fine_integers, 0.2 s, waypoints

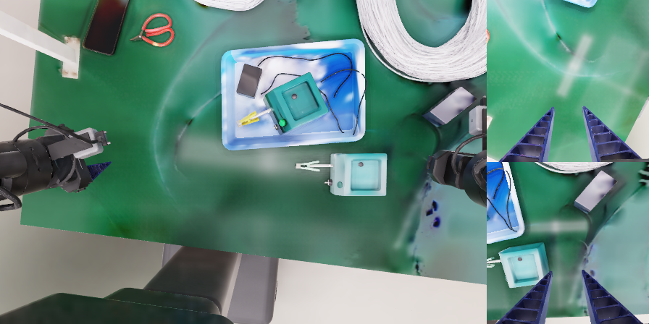R 324 -497 178, 18 0 -98, -1 -100 0, 42. L 273 170 167, 17 -33 -93, -90 -44 -1, 41. Camera 310 -166 868, -3 7 -100, 10 -99 -7
32389,-49715,17758,-31288,192,-2794,4242,27313,17040,16722,24679,-15352,4827,4084

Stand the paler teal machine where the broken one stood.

32847,-51488,18898,-31312,574,-3221,4236,27314,17039,16723,24696,-15333,4824,4168
